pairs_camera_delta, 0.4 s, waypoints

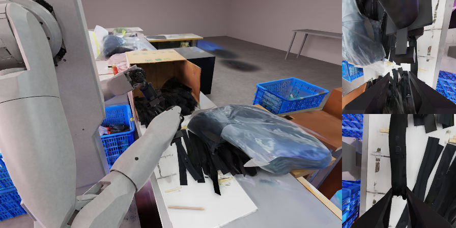R -14 143 852, -14 64 76, 91 -23 36, 30. L -48 -9 869, 47 79 39, -85 52 -3, 43. Camera 628, 0 -84 -54

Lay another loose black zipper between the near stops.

R: position x=+16 y=+71 z=-68 rotation rx=-2.6 ry=+2.3 rz=+0.5 grip=-30 | L: position x=-6 y=+95 z=+33 rotation rx=-5.9 ry=-8.1 rz=+12.6 grip=+1
